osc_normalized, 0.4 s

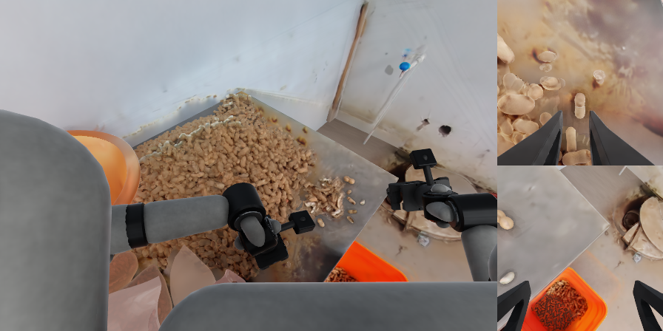R 472 -367 88, 72 -12 -69, 1 -98 18, 89. L 318 2 46, 10 -28 -96, -94 -33 -1, 22. Base. Camera 64 58 616, 69 0 -72, 0 -100 -1

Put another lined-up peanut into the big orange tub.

[0.000, 0.000, 0.000, 0.000, 0.000, 0.000, -0.98, 0.019, -0.007, -0.018, -0.008, -0.017, 0.027, 0.48, 0.000, 0.000, 0.000]
